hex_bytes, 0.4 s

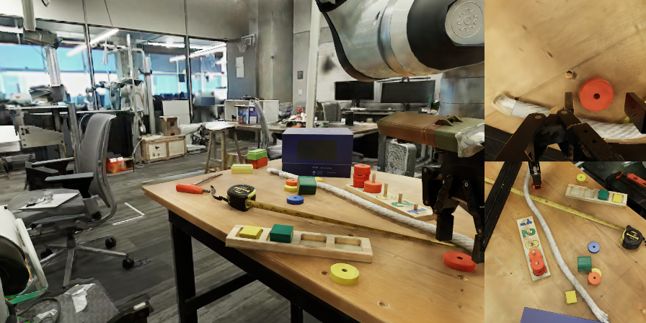R 289 202 382, -1 100 0, -17 0 99, 52. Camera 233, 0 21 98, 100 2 0

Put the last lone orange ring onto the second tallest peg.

7FE7FD8768008008005DE
